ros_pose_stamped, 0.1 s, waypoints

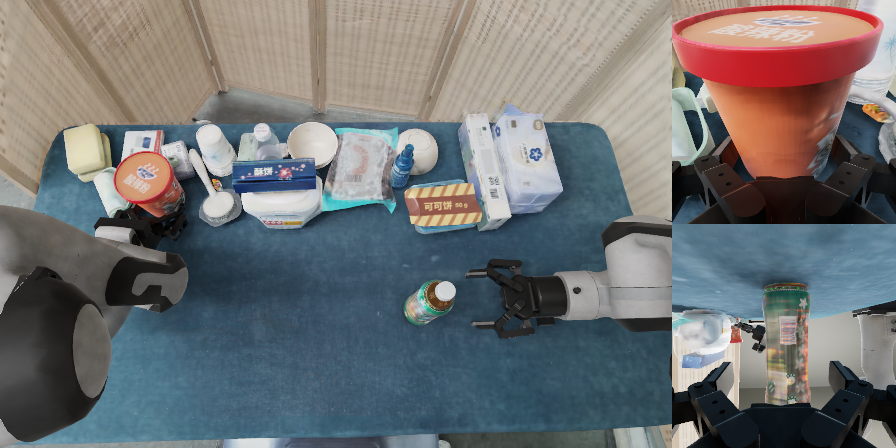R 387 -276 93, -1 98 -19, -100 -1 1, 85. L 610 376 23, 90 -6 -42, -7 -100 -1, 85. Camera 255 -1 841, 35 -2 -94, 0 -100 2
right_pose: {position: {x: 0.3866, y: -0.2761, z: 0.0929}, orientation: {x: -0.544, y: 0.546, z: 0.456, w: 0.446}}
right_gripper: {position: 0.0846}
left_pose: {position: {x: 0.6095, y: 0.3760, z: 0.0225}, orientation: {x: 0.843, y: -0.031, z: 0.536, w: 0.013}}
left_gripper: {position: 0.0847}

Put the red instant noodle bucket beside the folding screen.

right_pose: {position: {x: 0.3860, y: -0.2745, z: 0.0965}, orientation: {x: -0.551, y: 0.548, z: 0.446, w: 0.444}}
right_gripper: {position: 0.0850}
left_pose: {position: {x: 0.6105, y: 0.3754, z: 0.0199}, orientation: {x: 0.843, y: -0.025, z: 0.536, w: 0.016}}
